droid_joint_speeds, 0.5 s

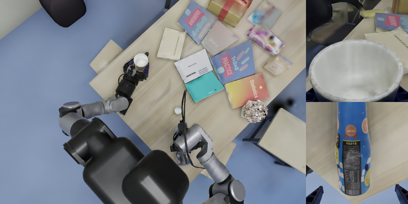R joints -59 -29 62 -112 -62 108 -57, 235 -78 134, -7 -10 -99, 82 -58 0, 89. L joints 6 38 -29 -85 -82 45 -40, 402 419 85, 93 33 -17, 34 -94 0, 77. Camera 154 71 1423, 10 10 -99, 72 -69 0

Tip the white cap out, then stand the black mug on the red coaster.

[0.12, 0.02, 0.15, 0.14, 0.18, -0.20, -0.06, 0.25, -0.05, -0.04, -0.05, 0.14, -0.08, 0.02, -0.11, 0.65]
